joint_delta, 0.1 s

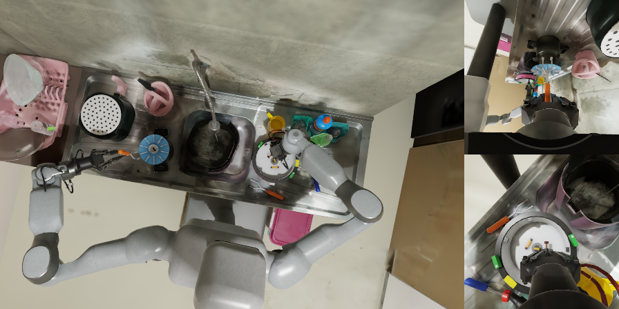R joints 38 44 -92 97 17 -4 -65, 420 -162 52, -13 13 -98, 75 66 -1, 4. L joints -4 26 63 -87 102 25 -81, 279 473 273, 47 -79 -39, 86 51 -1, 18. Camera 263 3 1490, 8 2 -100, 20 -98 0

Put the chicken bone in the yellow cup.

R560445506562494497469496 L500500500500500500500486
